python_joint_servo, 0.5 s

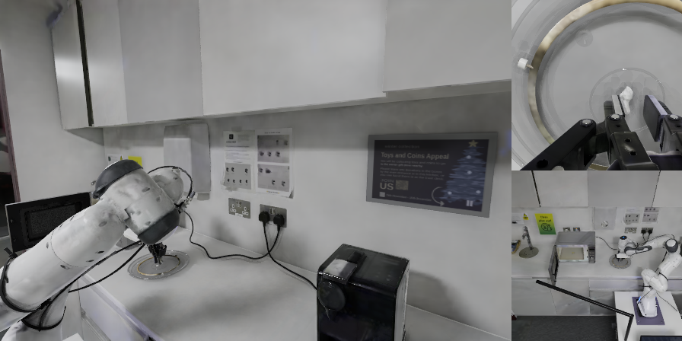R joints 121 -53 -88 -134 -67 115 71, 228 -455 29, 0 -10 -99, 100 1 0, 24. Camera -759 83 554, 63 -77 -13, -78 -63 -1
arm.servo_j([2.106, -0.933, -1.538, -2.334, -1.166, 2.016, 1.233])
arm.gripper.move(0.024)

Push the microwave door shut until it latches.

arm.servo_j([2.022, -0.931, -1.320, -2.318, -1.032, 1.883, 1.211])
arm.gripper.move(0.000)
